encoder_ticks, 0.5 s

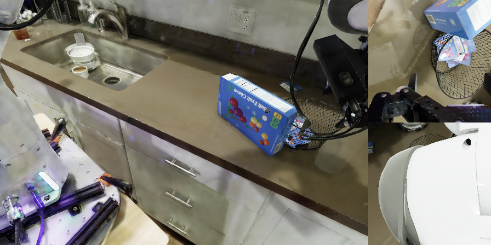R joints -22 38 -33 -85 44 115 -22, 539 -484 216, 27 16 -95, 68 66 31, 88. Camera -11 -485 540, 57 47 -67, 66 -75 3
1793,2483,1672,1077,2545,3357,1797,88

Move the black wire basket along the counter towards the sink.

1746,2585,1704,1188,2577,3340,1815,88
